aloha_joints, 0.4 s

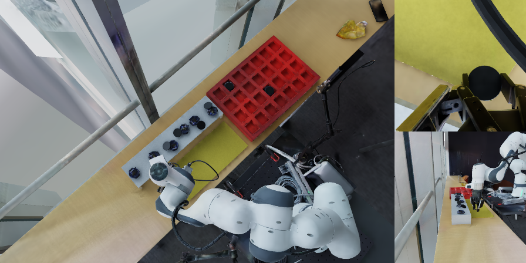R joints 58 43 -27 -102 26 140 -10, 548 347 53, 0 -2 -100, -45 89 -2, 44. Camera 341 362 1466, 20 -19 -96, -67 -74 1
[1.010, 0.747, -0.474, -1.788, 0.448, 2.441, -0.171, 0.50]

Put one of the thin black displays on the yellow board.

[0.983, 0.778, -0.443, -1.789, 0.489, 2.485, -0.180, 0.04]
